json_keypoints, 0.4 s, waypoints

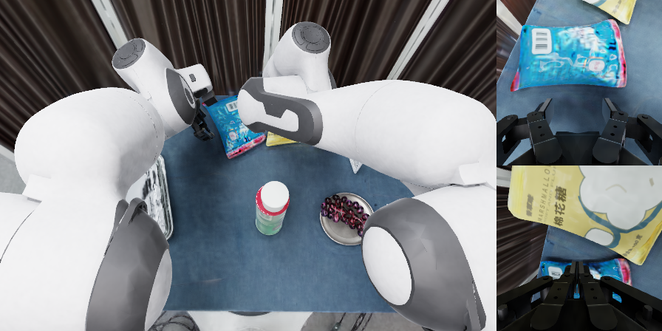R 699 -13 95, 20 23 -95, -91 -32 -27, 1. L 640 140 82, 11 -27 -96, -91 -42 2, 60. Camera 200 -1 863, 39 3 -92, 3 -100 -2
{"right": {"points": [675.1, -40.4, 209.1, 709.0, -9.5, 97.7, 689.6, -16.3, 92.0]}, "left": {"points": [626.8, 172.9, 196.5, 603.3, 123.7, 82.4, 675.8, 156.9, 81.1]}}

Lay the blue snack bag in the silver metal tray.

{"right": {"points": [696.0, -37.0, 193.1, 728.2, -4.5, 81.6, 710.1, -12.1, 76.1]}, "left": {"points": [637.8, 170.7, 188.3, 613.2, 127.8, 71.9, 685.7, 161.4, 71.6]}}
